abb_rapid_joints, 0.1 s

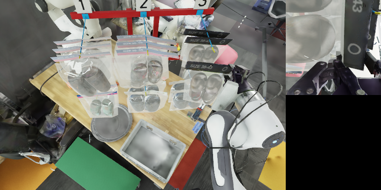R joints 12 -19 -37 -101 23 156 63, 578 -325 826, 95 -15 -27, 23 -21 95, 44. Camera 190 140 1439, 49 -12 -86, -22 -98 1
MoveAbsJ [12.4,-18.8,-37.3,-100.9,23.0,156.0,62.5], vmax, fine, tool0;
g_MoveTo 44.4;

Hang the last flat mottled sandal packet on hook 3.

MoveAbsJ [21.7,-19.4,-43.9,-101.5,32.8,165.2,51.8], vmax, fine, tool0;
g_MoveTo 3.9;
